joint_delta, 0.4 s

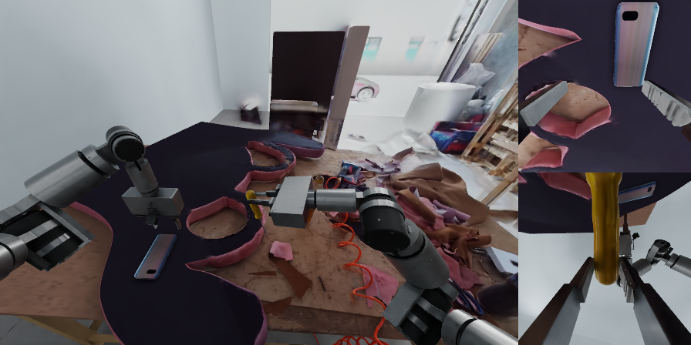R joints 144 -99 44 99 41 -63 5, 436 12 371, 34 89 -29, -93 36 1, 25. L joints -153 -78 142 -75 126 -110 -44, 457 310 227, 0 -1 -100, 6 100 -1, 78. Torso joints 141. Base. Camera 74 0 716, 82 0 -58, -1 -100 0

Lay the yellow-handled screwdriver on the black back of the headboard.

R498487491504493516497475
